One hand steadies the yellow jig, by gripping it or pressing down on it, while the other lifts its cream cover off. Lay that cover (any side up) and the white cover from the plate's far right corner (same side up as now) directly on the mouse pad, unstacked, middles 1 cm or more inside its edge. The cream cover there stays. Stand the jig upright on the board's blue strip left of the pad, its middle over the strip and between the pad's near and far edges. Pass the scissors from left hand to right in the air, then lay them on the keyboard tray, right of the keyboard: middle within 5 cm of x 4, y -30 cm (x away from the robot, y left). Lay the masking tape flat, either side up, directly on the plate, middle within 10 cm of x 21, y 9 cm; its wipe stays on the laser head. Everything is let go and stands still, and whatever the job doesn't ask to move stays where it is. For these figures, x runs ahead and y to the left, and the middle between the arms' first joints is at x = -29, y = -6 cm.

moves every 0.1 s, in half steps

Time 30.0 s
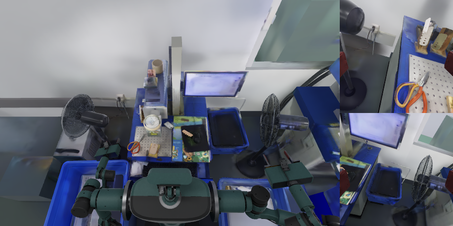C556 R621706336498536593596474512086e672731251 L396790392500541591595473512086e404808270

R502514527498498501500
R504528553494498502500
R503544581490496503500
R505556601490494503500e533520603
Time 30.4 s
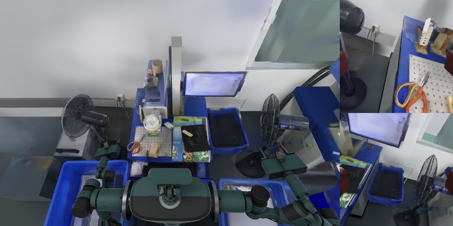C556 R621712349495539592596476515086e675732260 L396790392500541591595473512086e404808270

R503562608491494505500e529534619
R499564609489494506500
R490574608485492505500
R483572604489492504500e499524570
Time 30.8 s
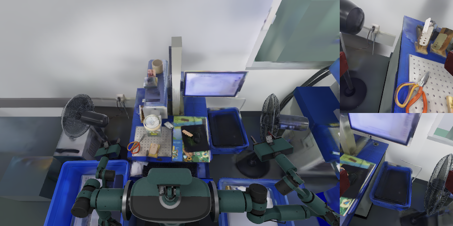C556 R620725372488545589596482522086e678736277 L396790392500541591595473512086e404808270

R474576596490494503500e495550611
R458572593492492502500
R449576583490490503500
R438580576490490503500
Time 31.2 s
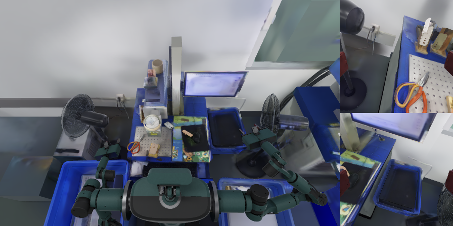C556 R611741391482550585595485529086e675747298 L396790392500541591595473512086e404808270

R426582564492492502500
R419582555494492500500
R412580547494490500500e450558581
R408580540494492500500e444560575
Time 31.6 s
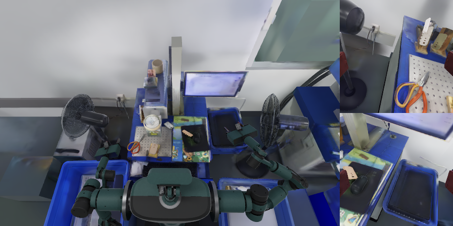C556 R593756403476553582593488535086e666757316 L396790392500541591595473512086e404808270

R407582536494492502500
R407580536494490502500
R408580536494492500500
R407580536494492500500
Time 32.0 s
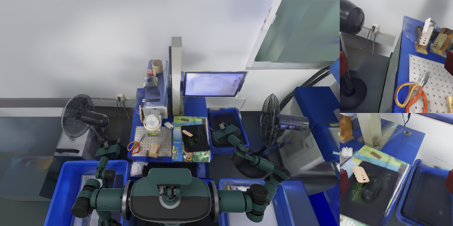C556 R573772411470555578591491541086e654767328 L396790392500541591595473512086e404808270

R407580536494492500500
R408580536494492500500
R407580536494490502500
R407580536494490502500
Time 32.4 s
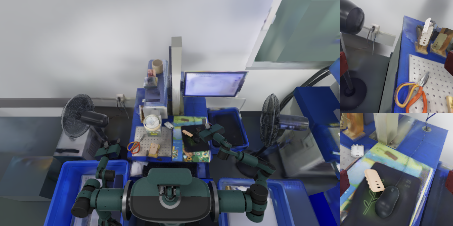C556 R552788419464558574588494548086e640774337 L396790392500541591595473512086e404808270

R408580536496492499500
R408580536496492499500
R408580536494492500500
R408578536494492500500
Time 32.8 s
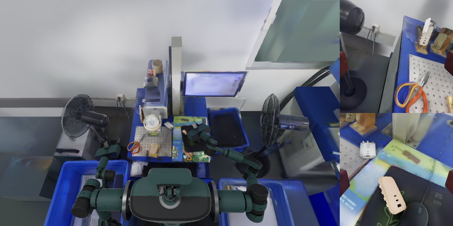C556 R532805427460560569585497553086e624778343 L396790392500541591595473512086e404808270

R408578536496492499500
R408580536496492501500
R410578533496492501500
R412578532496492499500
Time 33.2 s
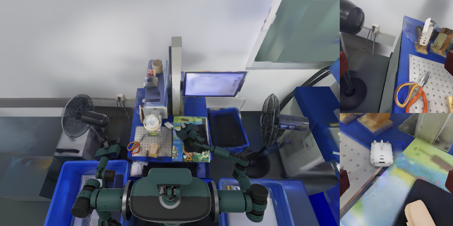C556 R512820435455561565582499558086e607780347 L396790392500541591595473512086e404808270

R429564527496492499500
R446550521496494499500
R475528512
R494510502
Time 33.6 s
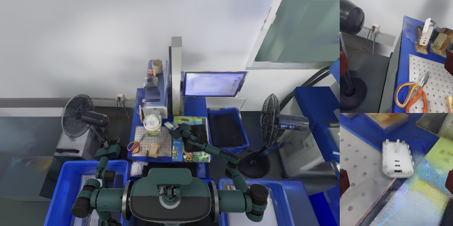C556 R502828438452563562579501561086e595778350 L396790392500541591595473512086e404808270

R504506501e498508492
R506506500
R506508498
R504504501
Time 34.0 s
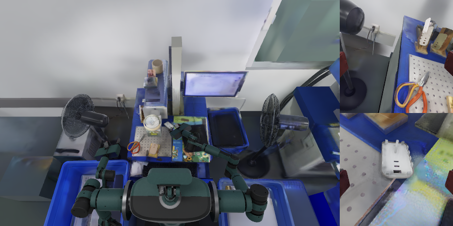C556 R502828439452563562579500561086e595779349 L396790392500541591595473512086e404808270

hold
hold
R493516511500500500490
R482532523500498500490
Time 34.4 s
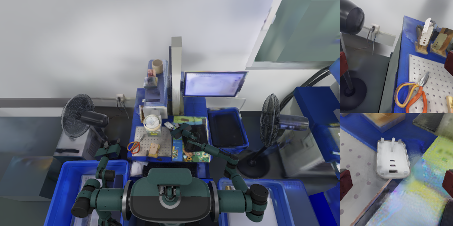C556 R502831441453563562579500561079e592779349 L396790392500541591595473512086e404808270

R475540527
R474544529
R478538524
R484528516
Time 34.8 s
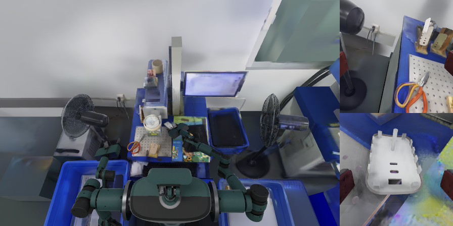C556 R497839446452563561579501561077e581777349 L396790392500541591595473512086e404808270

R492514507
R496504501
hold
hold
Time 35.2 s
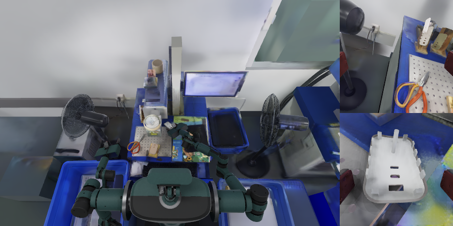C556 R496840447452563561579501561077e578776349 L396790392500541591595473512086e404808270

hold
R500500500502498499460
R500500500502498499460
R500500500500500500460
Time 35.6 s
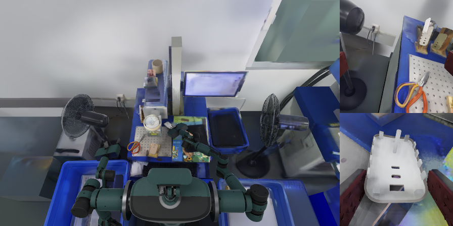C556 R496840447451562561579500562051e578776349 L396790392500541591595473512086e404808270

R500500500500500500460
R500500500500500500460
R500500500500500500460
hold
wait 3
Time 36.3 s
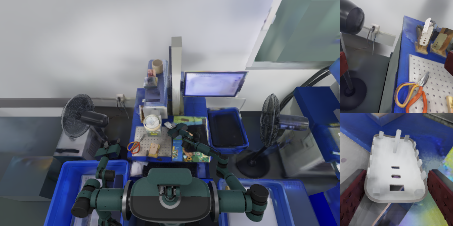C556 R496840447452562561579500562051e580776349 L396790392500541591595473512086e403808271

R508476487 L522514503492512507483
R519452475 L542528507485524513483
R535448445504510499490 L567542512477536520493
R538450414508518499490 L582554514470544524500
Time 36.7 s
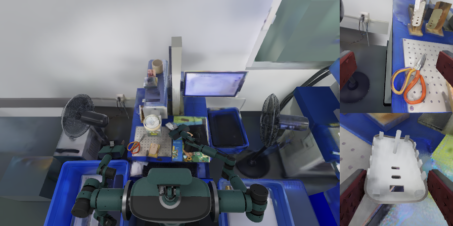C556 R500831437455561565581499558051e591782346 L407798393512554583599484496071e394809279

R538466395512524498490 L593556514471546526500
R537480387513530496490 L598558511471546526500
R548492386513530496490 L603558501471536522500
R561498395512530498490 L607554493476524518500
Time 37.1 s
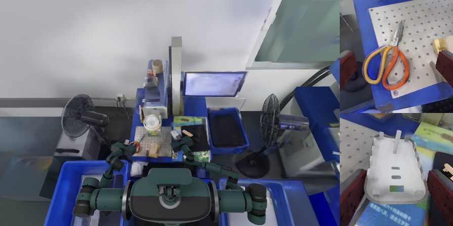C556 R510826414472555578592493539051e598796328 L428811394523574563595497469070e390808298

R583510411510528499490 L612550481483510514500
R595516423510524497490 L610546471487500511500
R598528439510522497490 L607544462492490507500
R590534448508518498490 L606540456497480503500
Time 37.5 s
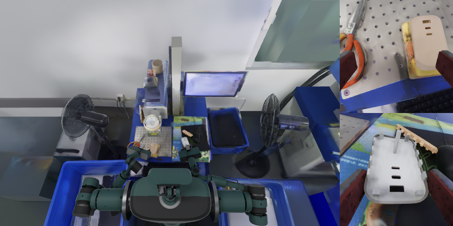C556 R529830400487549586597489521051e606802313 L451821388516580558596501472070e406809300

R555546468503510497490 L585530458500480500500
R521552487 L567520466502482499500e577494440
R505530496 L534512481500490500500e551494456
R501508497 L510504493
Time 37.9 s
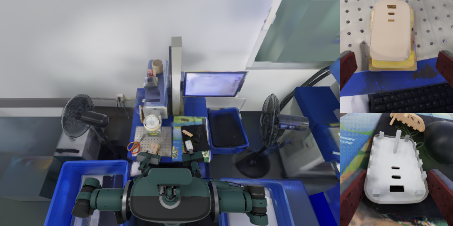C556 R534837397490548587598489517051e610803308 L463825382511580559598501481070e419809291

hold
hold
hold
hold
R500500500500500500525 L499518498504500499500
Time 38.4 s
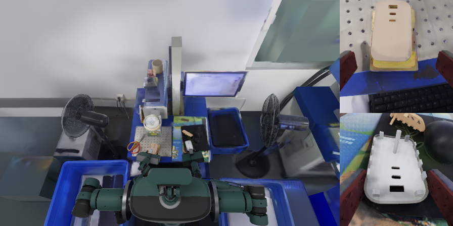C556 R534837397490548587598489517054e610803308 L463825382511579560598501482070e419809290

R500500500500500500525 L497536497508500498500
R500474494500500500519 L496546501506500500500e487500454
R500450487 L498548507506498500500e501498456
R510432491484506503500 L501538510
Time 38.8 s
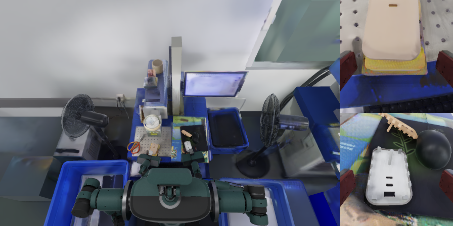C556 R535831395491551586598488517075e609803308 L463834383511576564598501482070e416809283

R518422496468512504500 L502526512
R519438507454516508500 L503512510
R521466514446518509500 L501504502e517496488
R521474519446518507500 Le520496483
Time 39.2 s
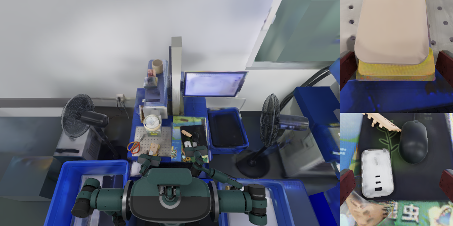C556 R541821396498577563600496508075e599801318 L463837384511576564598501483070e417809282

R521474519447518506500
R516476516458514505500
R512480513468510504500
R506490506484506503500
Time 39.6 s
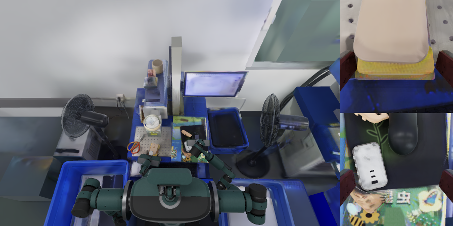C556 R544817399500592539600500499075e589794331 L463837384511576564599501483070e418809281

R501496502 Le514496491
Le512496492
hold
hold
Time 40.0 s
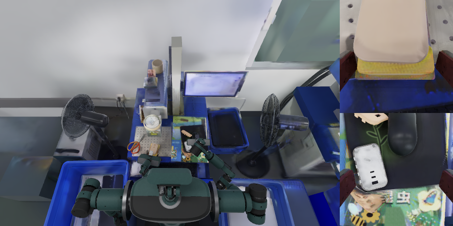C556 R544817400500592539600500499075e589794332 L463837384511576564598501483070e419808280

hold
hold
L500500500500500500460
L500500500500500500460
L500500500500500500460
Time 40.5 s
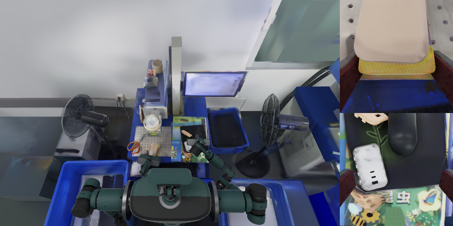C556 R544817400500592539600500499075e589794332 L463837384511576564599501483054e419808280

L500500500500500500460
L500500500500500500460
L500500500500500500460
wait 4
L505478503
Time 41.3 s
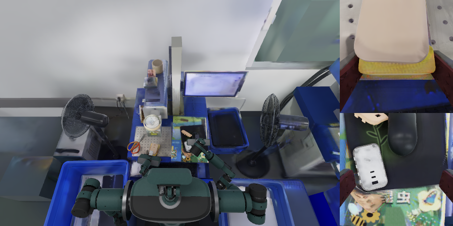C556 R544817400500592539600500499075e589794332 L463836384510577563599501483054e420808280

L511456503
L545464511
L576484516500496500490e578478513
L591492517e588472512
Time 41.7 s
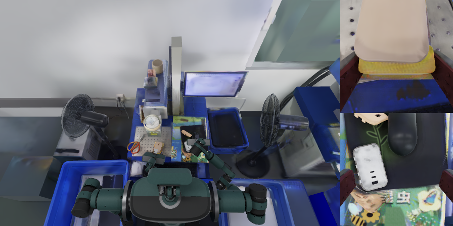C556 R544817400500592539600500499075e589794332 L471831386509577563599502484054e429806283

L591494517499494498490
R474502504494502500500 L590496518499494498490
R450506508490504501500 L590496519502496499490
R420508511488506502500 L593496521502496499490
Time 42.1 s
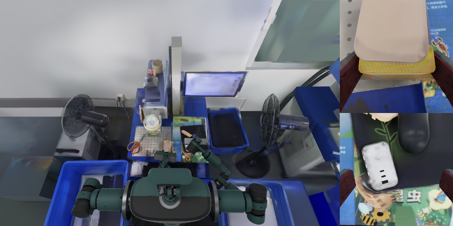C556 R539818400500594535600501497075e584792334 L491832389507577563599501488054e443800288

R401512513484508501500 L593496521500496500490e571454524
R394510515482508502500 L579506517501496502490e561458520
R438504509490504501500e453460523 L540506508e519486521
R439504507490504501500 L536508507
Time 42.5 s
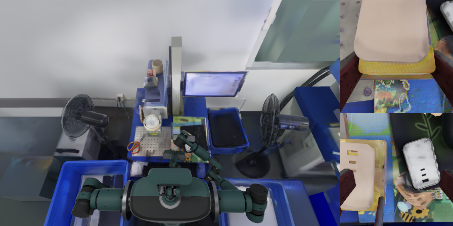C556 R519820403501597523600501491075e568781341 L507833392505577563600501490054e453793294

R433510509487508500500 L528518508
R429504508490504501500 L512524505
R464502505494502500500 L503516501
R490498503
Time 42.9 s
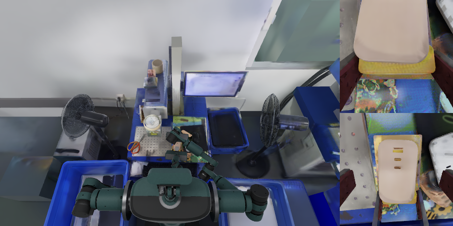C556 R509822404502599517599500488075e559773343 L510836393505577564600501491054e454793296

hold
hold
hold
R499518498
R499534498
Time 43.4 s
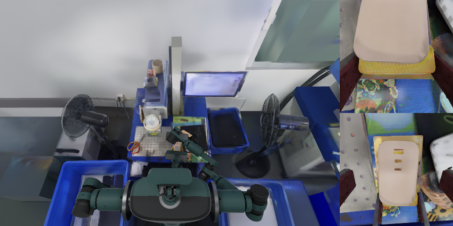C556 R509824404501599517599501488075e559773343 L510836393505577564600501491054e454793296

R501546497502502499500
R500550500
R499544498
R499534498
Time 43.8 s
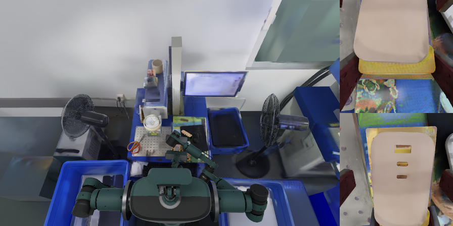C556 R508833404501598518599501487075e559776341 L510836393505577564600501491054e454793296

R500516500
hold
hold
hold
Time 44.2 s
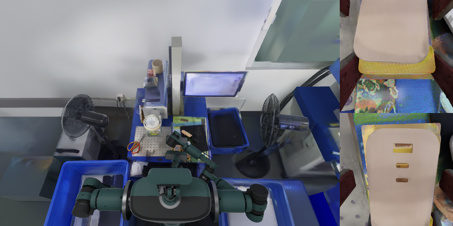C556 R509834404502598517599501487075e559776340 L510836393505577564600501491054e454793296

R500500500500500500460
R502500499500500500460
R500500500500500500460
R500500500500500500460
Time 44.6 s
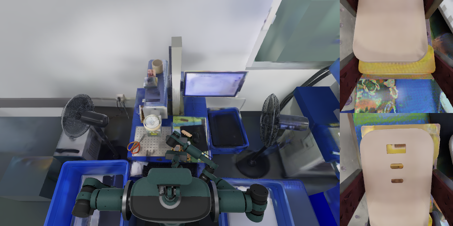C556 R509834404502598518599501487052e559776340 L510836393505577564600501491054e454793296

R500500500500500500460
R500500500500500500460
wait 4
R501476504
R502450508
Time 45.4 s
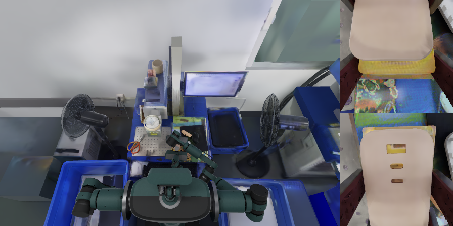C556 R509831404502598517599500487052e560776341 L510836393505577564600501491054e454793296

R536448514496498501490
R568458516492494501490
R601482508487492500490
R616498496485490500490
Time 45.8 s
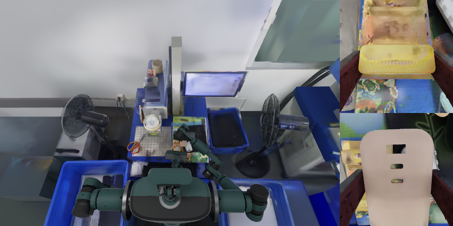C556 R525824406501599511600500493052e570777346 L510836393505577564600501491054e454793296

R626508493485490500490
R623506492485488500490
R623510490485490500490
R619512491485490500490
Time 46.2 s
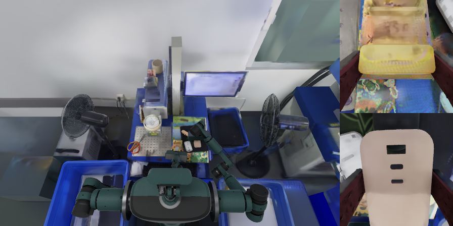C556 R551826404500600500600500502052e586782346 L510836393505577564600501491054e454793296

R589532495487492500490e567508500
R558552496492496501490e550510492
R531556498
R510550499
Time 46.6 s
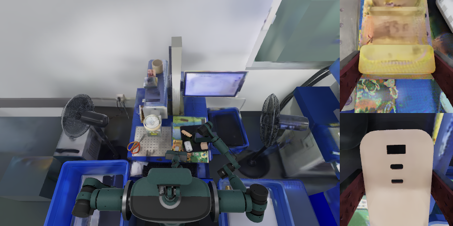C556 R561835404499600495600501505052e595784345 L510836393505577564600501491054e454793296

R502528499
R501508497
hold
hold
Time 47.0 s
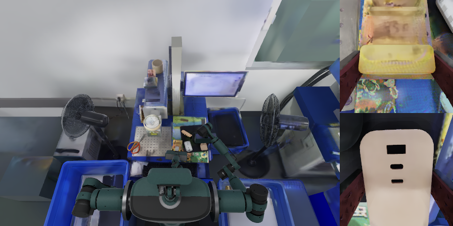C556 R561838403499600495600501505052e595785345 L510836393505577564600501491054e454793296

hold
hold
R500500500500500500519 L500500500500498500514
R500500500500500500519 L500500500500498500512
R501500502500500500514 L500500500499500498508
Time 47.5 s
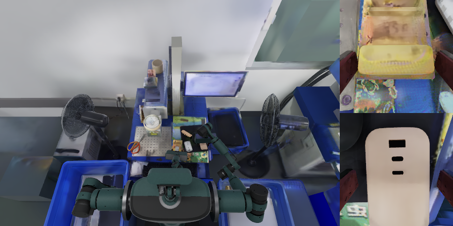C556 R561838403499600495600501505071e595785345 L510836393505577564600501491067e454793296

L498500501
hold
hold
L497474490
